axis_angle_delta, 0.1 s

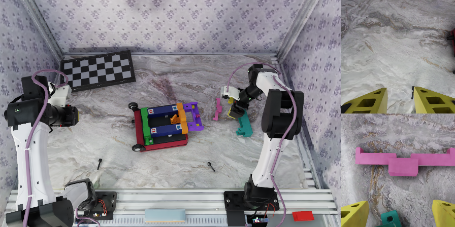R 394 -271 38, 3 44 -90, 98 -19 -6, 63. L 227 339 255, 46 0 -89, 2 -100 1, 24. Camera -170 -2 953, 50 0 -86, 0 -100 0

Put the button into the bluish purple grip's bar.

right position: 0.5 1.0 2.0; rotation: 0.59 -0.73 0.35 5.7; gripper: 6.4
left position: 0.0 0.0 0.0; gripper: 2.4
